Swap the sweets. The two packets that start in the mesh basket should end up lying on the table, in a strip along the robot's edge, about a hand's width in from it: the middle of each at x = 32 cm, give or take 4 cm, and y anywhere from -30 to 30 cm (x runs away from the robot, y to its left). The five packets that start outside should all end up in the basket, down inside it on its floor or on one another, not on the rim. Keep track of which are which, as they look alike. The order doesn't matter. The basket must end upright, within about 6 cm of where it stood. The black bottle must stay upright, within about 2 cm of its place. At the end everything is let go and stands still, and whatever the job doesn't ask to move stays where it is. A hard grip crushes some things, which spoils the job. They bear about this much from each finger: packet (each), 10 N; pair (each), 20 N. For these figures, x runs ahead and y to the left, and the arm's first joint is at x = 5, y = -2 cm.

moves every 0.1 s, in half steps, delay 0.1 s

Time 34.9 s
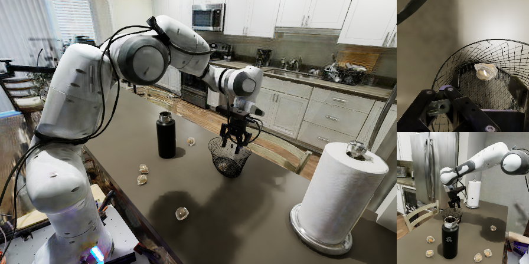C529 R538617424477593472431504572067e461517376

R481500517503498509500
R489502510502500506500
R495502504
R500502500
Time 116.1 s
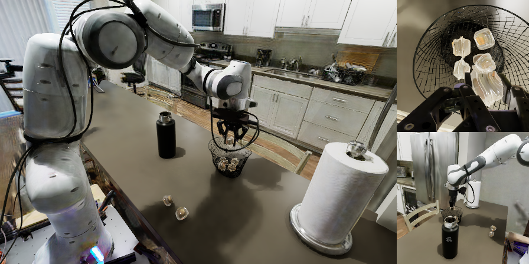C529 R540614434500600500411500545038e450506367

R503502501
R503502503
R503502503
R503502503
R503502503
R503502503
R503502503
R503502503
R503502503
R503502503
R503502503
R503502503
R503500503
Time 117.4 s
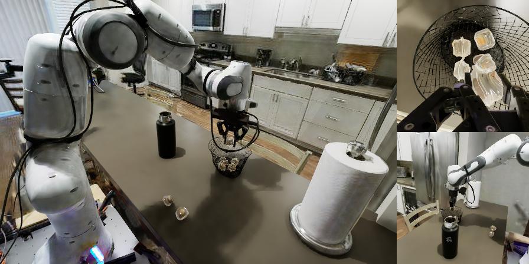C529 R540614434499600500411500545038e450506367

hold
hold
hold
hold
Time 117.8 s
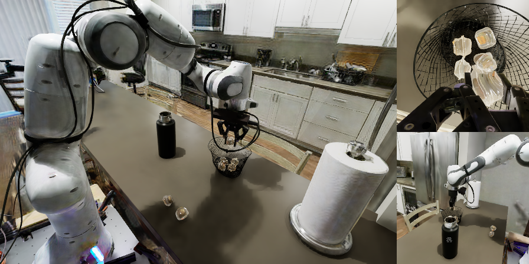C529 R541614434500600500411500545038e451507368

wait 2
R499520498
R499542498
R499572498
R499596498
R499598496
R496592495
